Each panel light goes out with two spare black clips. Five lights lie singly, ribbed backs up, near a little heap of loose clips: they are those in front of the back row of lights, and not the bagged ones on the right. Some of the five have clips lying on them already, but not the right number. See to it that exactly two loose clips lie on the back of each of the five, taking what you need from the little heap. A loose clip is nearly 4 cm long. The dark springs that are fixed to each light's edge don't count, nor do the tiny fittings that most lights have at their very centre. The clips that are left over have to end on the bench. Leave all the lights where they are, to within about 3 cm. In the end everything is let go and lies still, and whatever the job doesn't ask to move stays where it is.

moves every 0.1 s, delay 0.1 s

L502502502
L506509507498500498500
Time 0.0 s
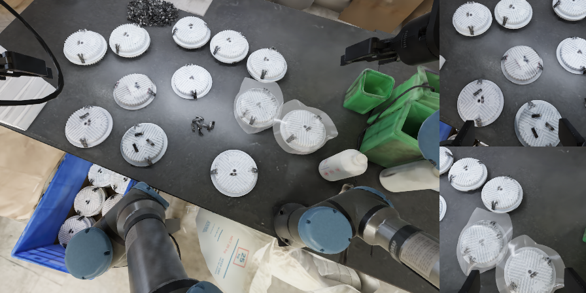C572 R583587332495588548600501507088 L403587315496587548600501508087

L514520515496501495500
L523531523494501493500
L535541529492501492500
L546550531489501492500
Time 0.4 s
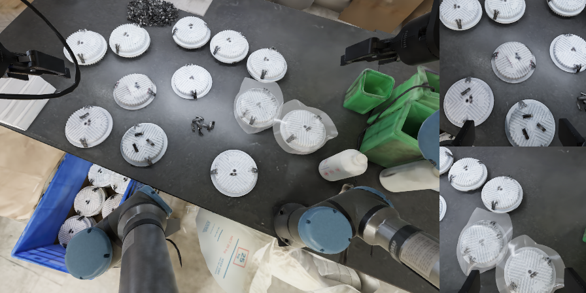C572 R583587332495588548600501507088 L409595321502590544600495507087

L558559530487501492500
L570566526486501494500
L580572519485501496500
L587575510485501499500
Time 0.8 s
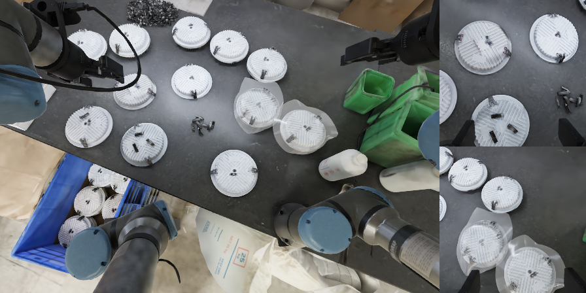C572 R583587332495588548600501507088 L431616332511595529599487507087

L590577499485501501500
L590576487487501503500
L586572477488501505500
L577566469490501506500
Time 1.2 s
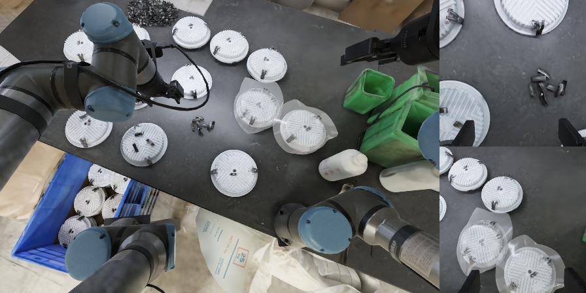C572 R583587332495588548600501507088 L463644331509599511599490508087

L566558466492501506500
L552549467495501506500
L538536473496501505500
L522522483498501504500
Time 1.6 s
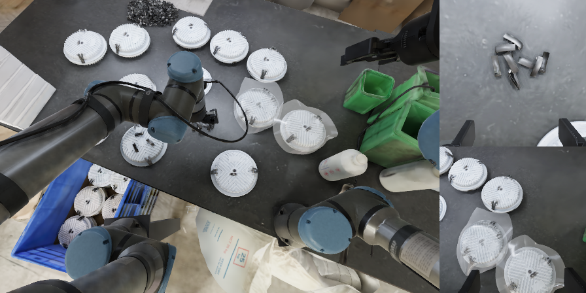C572 R583587332495588548600501507088 L487665320502600501600498508087

L509510492
L502503498
hold
hold
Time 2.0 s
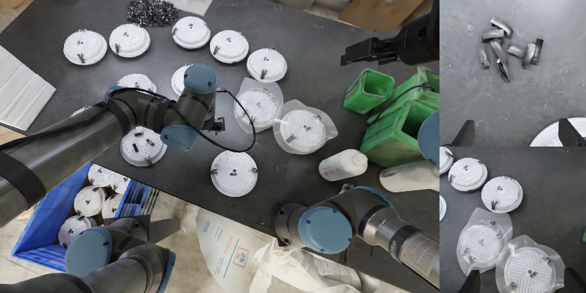C572 R583587332495588548600501507088 L490668317500600500600500507087

hold
L502502507500503500500
L507505524500510500500
L513510545500519500500
L515516558500525500500
L514519556500524500500
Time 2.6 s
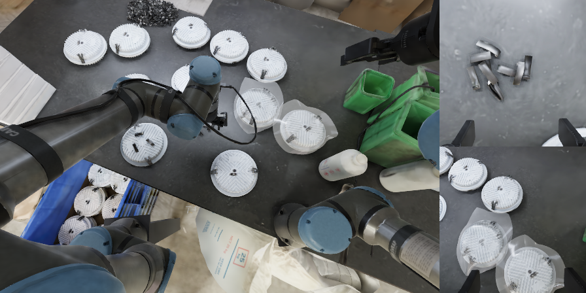C572 R583587332495588548600501507088 L494671327500600500600500492087

L510516540500517500500
L505508519500508500500
L500502505
hold
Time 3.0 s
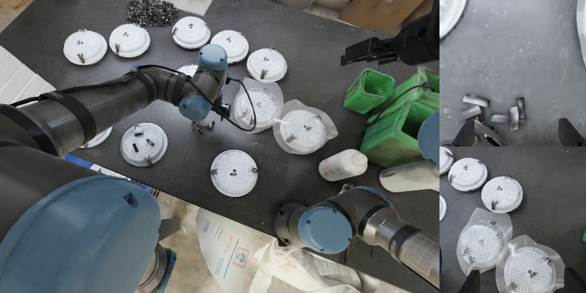C572 R583587332495588548600501507088 L497676340500600500596500472087

hold
hold
hold
L500502500500500500460
L500504500500500500460
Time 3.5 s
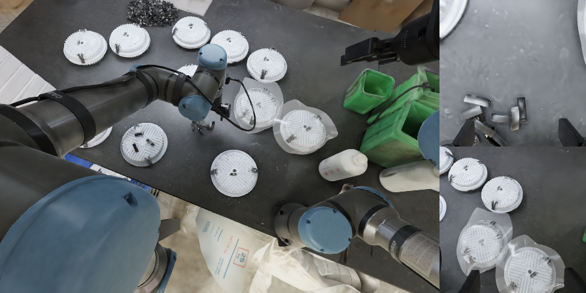C572 R583587332495588548600501507088 L497676340500600500596500472087

L500507500500500500460
L500508500500500500460
L500509500500500500473
L500508500499500500481
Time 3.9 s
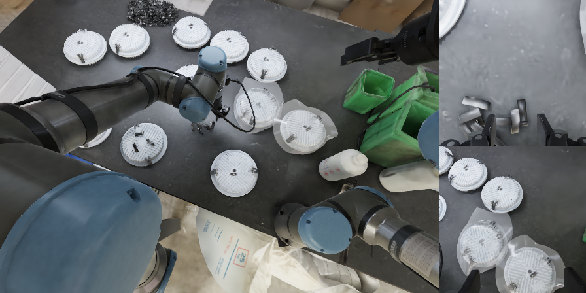C572 R583587332495588548600501507088 L497678340500600500596500472040

L500508499499500500494
L500508500
L500509500
L500511500
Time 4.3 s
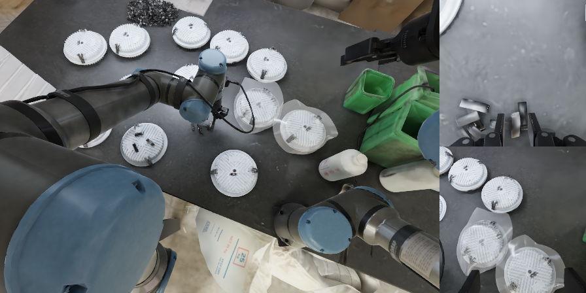C572 R583587332495588548600501507088 L496680340500600500596500472028

L500512499
L500512499
L500510499
L500509500
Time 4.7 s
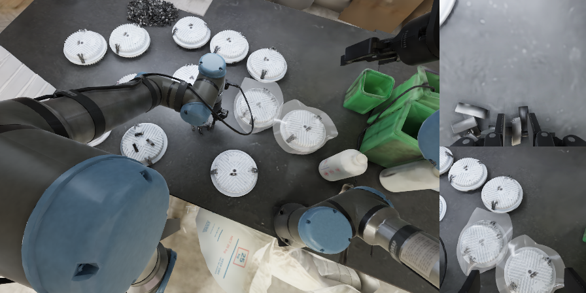C572 R583587332495588548600501507088 L496684340500600500596500472027

L500507500
L500506499
L500504499500500500472
L501503499500500500472
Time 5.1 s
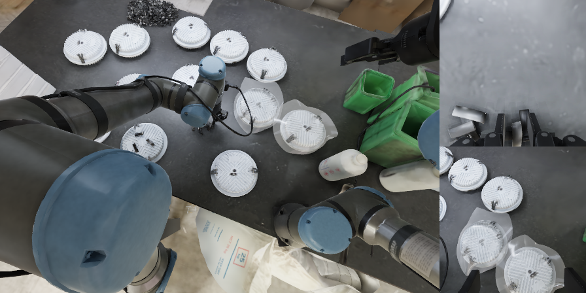C572 R583587332495588548600501507088 L496686340500600500596500472027

L501502500500500500473
L500502500500500500488
L500496500500500500490
L500491499500500500490
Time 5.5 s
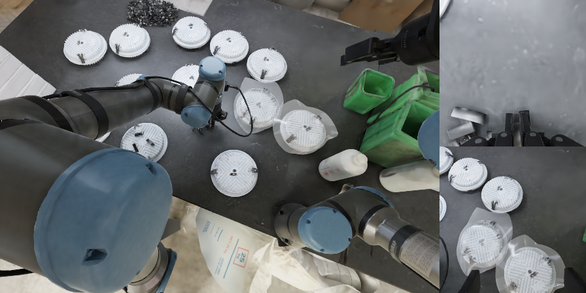C572 R583587332495588548600501507088 L496686340500600500596500472010

L500478501499500500490
L499470503
L496462512
L492462518
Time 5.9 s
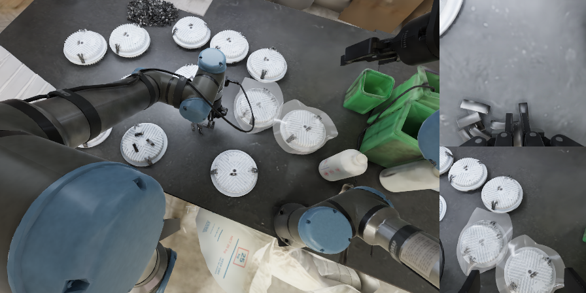C572 R583587332495588548600501507088 L496679341500600499596500472010

L494475515
L498490506
hold
hold
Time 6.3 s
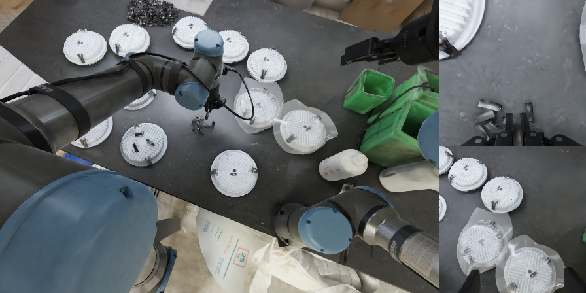C572 R583587332495588548600501507088 L494671345500600500596500472010

L500499507500499500490
L499498528500496500490
L495498556500491500490
L490500579500488500490
L484503591500486500490
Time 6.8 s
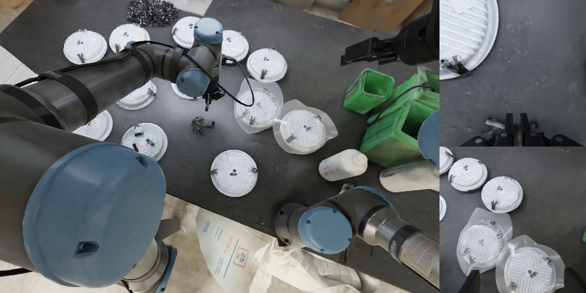C572 R583587332495588548600501507088 L493670358500600500598500479010

L480507591500485500490
L478509583500486500490
L479510565499488500490
L485508542499493500490
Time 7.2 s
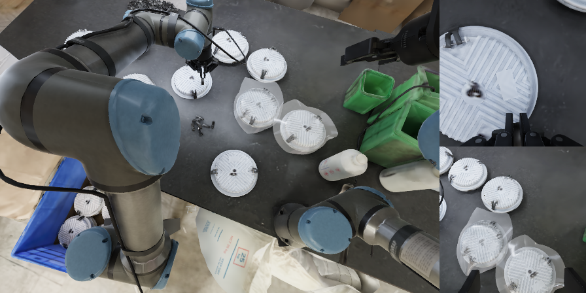C572 R583587332495588548600501507088 L486671390500600500600500497010

L492505518499496500490
L498502504
hold
hold
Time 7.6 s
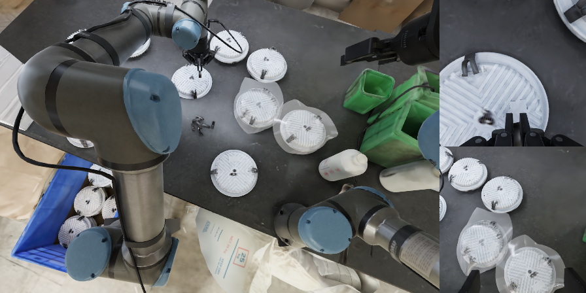C572 R583587332495588548600501507088 L483673397500600500600500502010

hold
L499506498
L499512495
L499510496
L500509498
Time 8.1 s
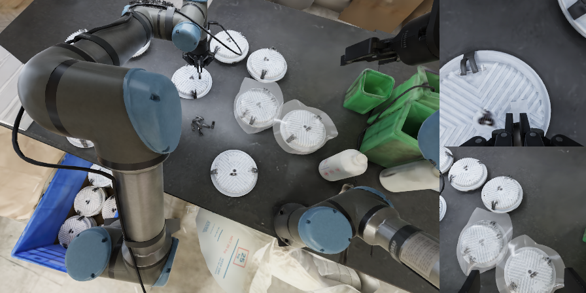C572 R583587332495588548600501507088 L482675396500600500600500502010

L500509500
L500511500
L500509499
L500505499500500500518
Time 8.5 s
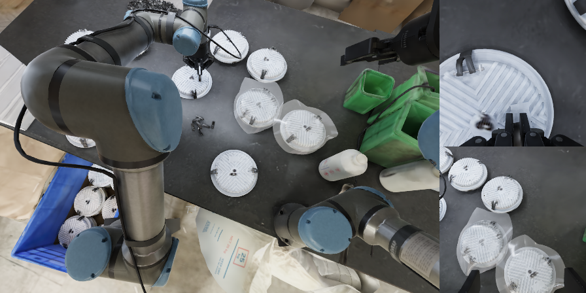C572 R583587332495588548600501507088 L482678396500600500600500502010

L500503499500500500518
L500501500500500500518
L500501500500500500510
L500493500
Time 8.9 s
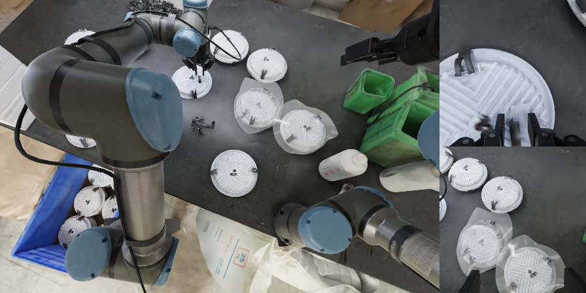C572 R583587332495588548600501507088 L482679396500600500600500502028

L500485500
L502468492
L505458485
L505468487
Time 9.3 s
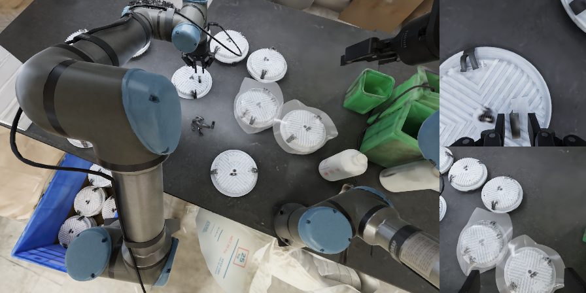C572 R583587332495588548600501507088 L483672395500600499600500502028

L503487494
hold
hold
L504500494
L512502476500503500500
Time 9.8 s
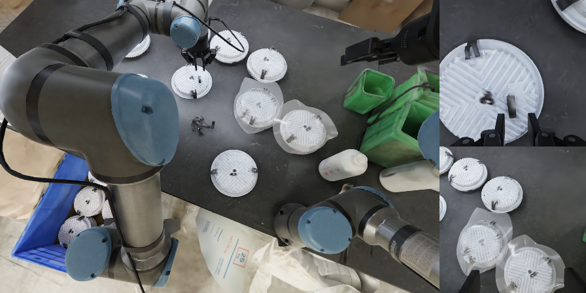C572 R583587332495588548600501507088 L484667392500600500600500502028

L523506452500506500500
L530509430501508500500
L531512416501509500500
L527513409501509500500
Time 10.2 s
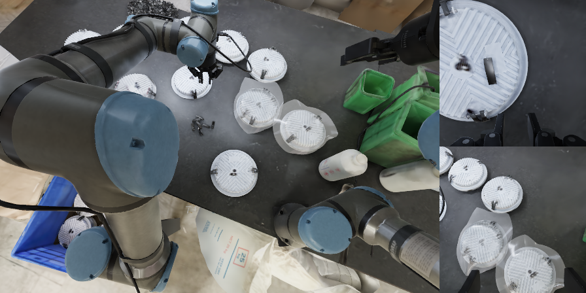C572 R583587332495588548600501507088 L492670374500600500600500495028

L520514412500509500500
L513512426500507500500
L507508452500505500500
L503503479
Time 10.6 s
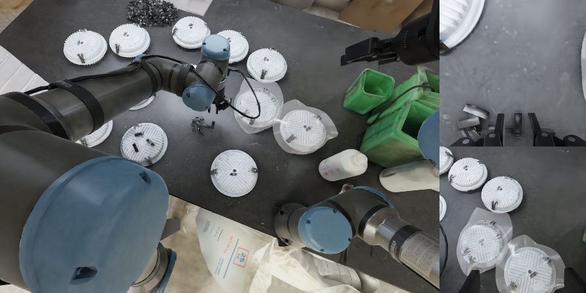C572 R583587332495588548600501507088 L499675344500600500599500485028

L501500495
hold
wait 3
L500506500
L500512500
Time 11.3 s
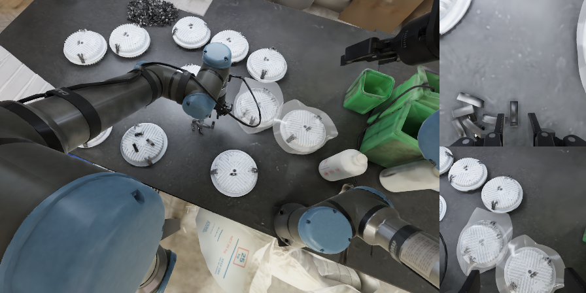C572 R583587332495588548600501507088 L500676341500600500599500483028

L500514500
L500514500
L500515500
L500515499
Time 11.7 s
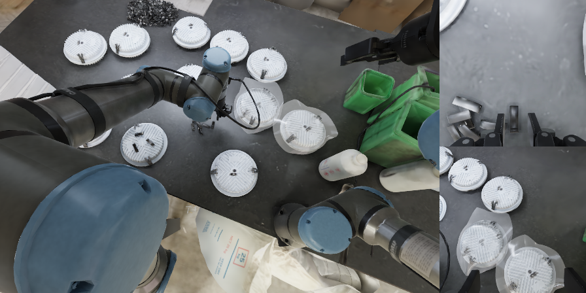C572 R583587332495588548600501507088 L500679341500600500599500483028

L500513499
L500512499
L500512500
L499512500
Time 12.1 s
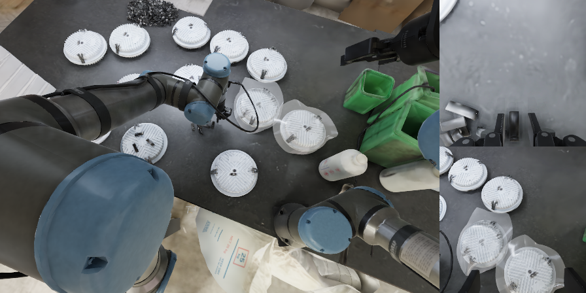C572 R583587332495588548600501507088 L500684341500600500599500483028

L499510500
L499510499
L500508500
L500507500
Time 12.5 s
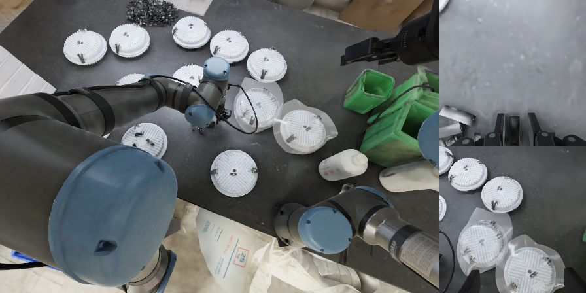C572 R583587332495588548600501507088 L500688341500600500599500483028

L500504500500500500472
L500502500500500500472
L499502500500500500472
L499502500500500500488
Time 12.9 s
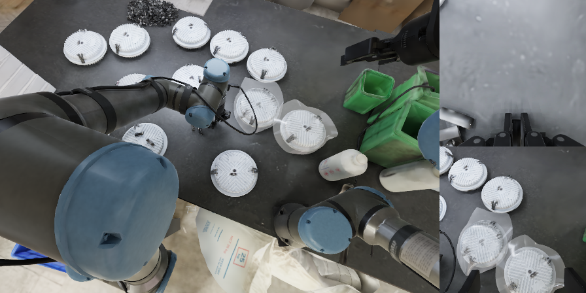C572 R583587332495588548600501507088 L500689341500600500599500483011

L500495500500500500489
L500489500499500500489
L499475502499500500489
L498465504
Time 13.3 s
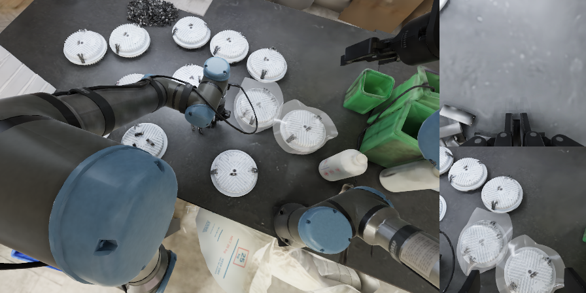C572 R583587332495588548600501507088 L500686341500600500599500483010

L493457513
L489456520
L491471517
L496488507
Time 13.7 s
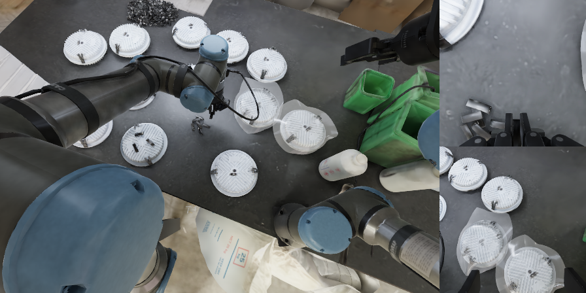C572 R583587332495588548600501507088 L497672345500600499599500483010

hold
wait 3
L497500505500496500490
L490501519500488500490
L478501539500477500490
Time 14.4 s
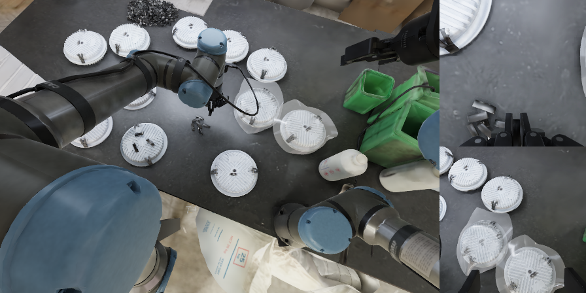C572 R583587332495588548600501507088 L496671347500600500599500486010

L466503555500468500490
L455504564500461500490
L448507567500458500490
L444507564500458500490
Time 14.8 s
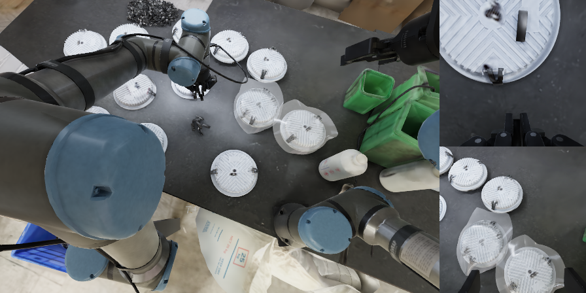C572 R583587332495588548600501507088 L483671367500600500596500527010

L446508556500462500490
L455507543500469500490
L470505527500481500490
L486503511500492500490
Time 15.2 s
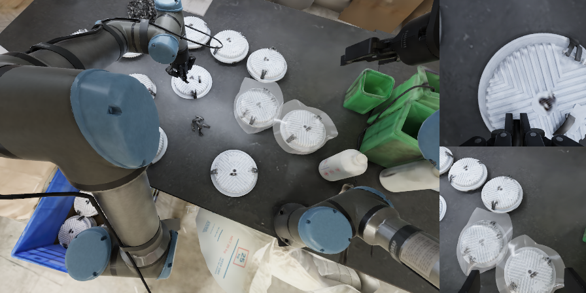C572 R583587332495588548600501507088 L464674386500600500575500566010

L496501503
hold
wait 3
L500506500
L500511500
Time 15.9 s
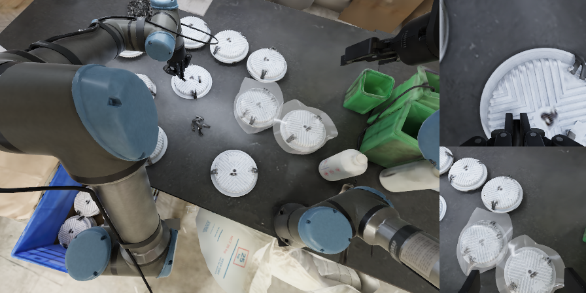C572 R583587332495588548600501507088 L462674387500600500572500569010

L500514500
L500514499
L500511499
L500508500
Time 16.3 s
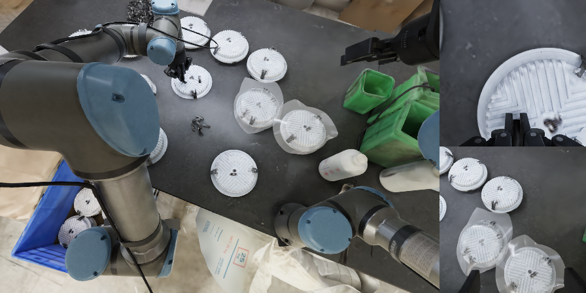C572 R583587332495588548600501507088 L462679387500600500572500569010

L500504500500500500517
L500503500500500500517
L500501500500500500517
L500500500500500500510
